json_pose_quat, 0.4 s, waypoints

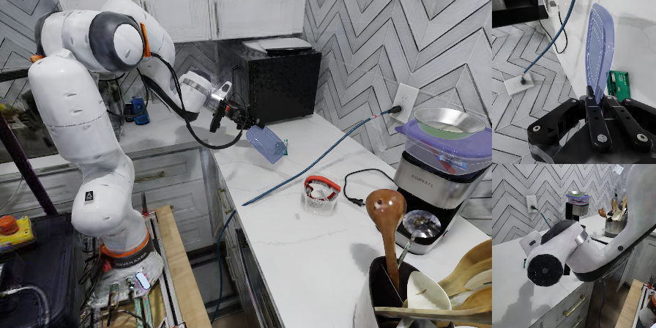R 537 207 138, 69 -56 -46, -20 46 -86, 9. Camera 114 -567 578, 34 74 -57, 90 -43 -2
{"arm": {"position": [0.537, 0.207, 0.138], "rotation": [0.279, -0.272, 0.809, -0.440], "gripper": 0.009}}

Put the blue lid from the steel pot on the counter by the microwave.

{"arm": {"position": [0.516, 0.205, 0.120], "rotation": [0.278, -0.269, 0.816, -0.429], "gripper": 0.000}}
